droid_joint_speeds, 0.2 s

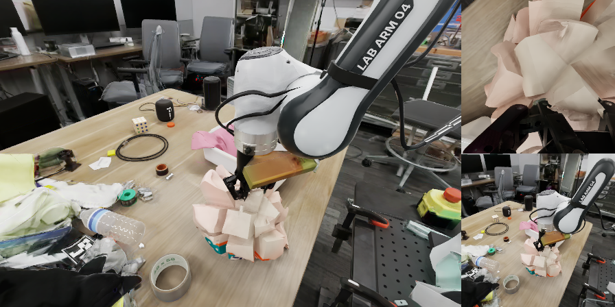R joints -7 14 14 -142 -12 154 56, 461 74 128, -2 -1 -100, 63 78 -2, 33. Camera 330 436 540, 38 -72 -58, -87 -48 2

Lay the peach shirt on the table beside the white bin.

[0.07, 0.21, -0.10, 0.04, -0.12, 0.16, 0.09, 1.00]
